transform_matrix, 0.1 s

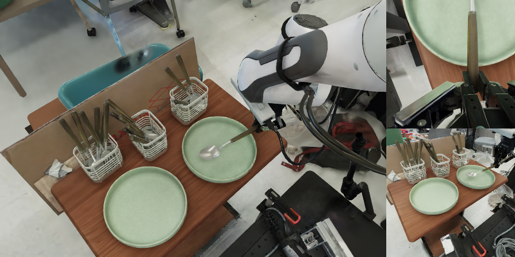R 504 -202 77, 5 14 -99, 97 -24 1, 15. Camera 236 252 822, 42 -35 -84, -64 -77 0
matrix: 0.233 0.971 0.045 0.504 0.962 -0.237 0.139 -0.202 0.146 0.011 -0.989 0.077; gripper: 0.015

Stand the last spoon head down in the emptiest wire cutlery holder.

matrix: 0.050 0.999 0.007 0.500 0.988 -0.050 0.144 -0.208 0.144 0.000 -0.990 0.124; gripper: 0.000
